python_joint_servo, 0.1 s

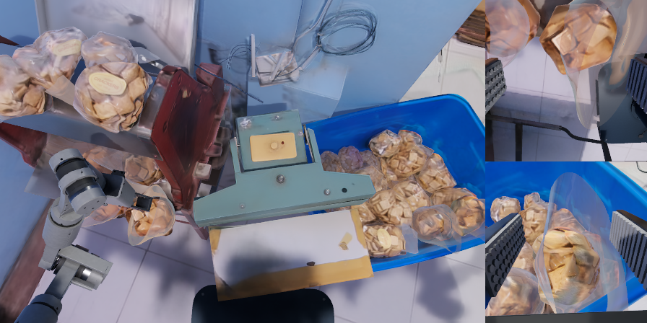R joints -109 89 144 -63 101 51 -85, 439 -726 -144, 87 -1 -49, -9 -98 -15, 63. L joints 41 91 -82 -110 -37 146 -46, 381 366 87, 4 5 -100, -12 -99 -6, 81. Camera 191 74 896, 36 2 -93, 4 -100 0
right.servo_j([-1.898, 1.560, 2.516, -1.092, 1.756, 0.898, -1.477])
right.gripper.move(0.063)
left.servo_j([0.712, 1.582, -1.435, -1.926, -0.644, 2.548, -0.807])
left.gripper.move(0.081)

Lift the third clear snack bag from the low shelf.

right.gripper.move(0.065)
left.servo_j([0.687, 1.566, -1.254, -1.950, -0.787, 2.518, -0.965])
